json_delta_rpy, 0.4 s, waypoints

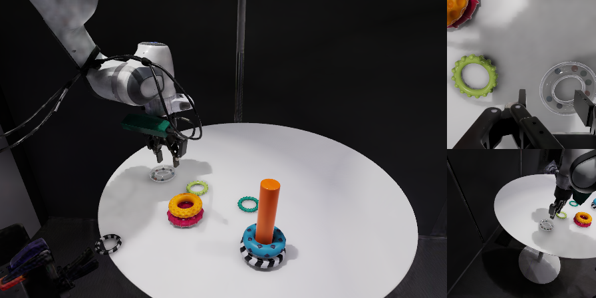R 583 178 73, 2 1 -100, -35 94 0, 57. Camera 178 -487 542, 61 63 -49, 72 -69 0

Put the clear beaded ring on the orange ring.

{"arm": {"position": {"x": 15.5, "y": 16.0, "z": -36.2}, "rotation": {"roll": -0.5, "pitch": 1.5, "yaw": -0.5}, "grip": 0.63}}
